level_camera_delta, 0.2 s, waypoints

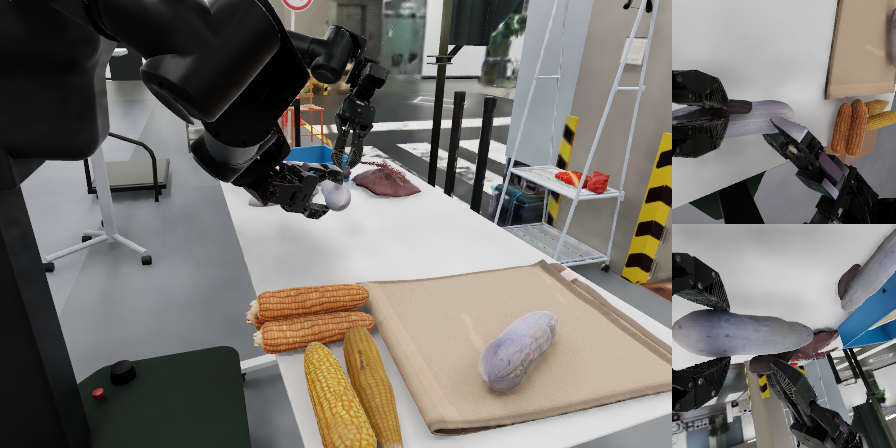R 1 324 907, 54 38 75, 47 -88 11, 54. L 17 291 989, -21 75 -63, -94 -34 -8, 6. Camera 426, 0 40 92, 100 0 0

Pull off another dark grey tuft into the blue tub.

R498500501500500500459 L502494499500500500494
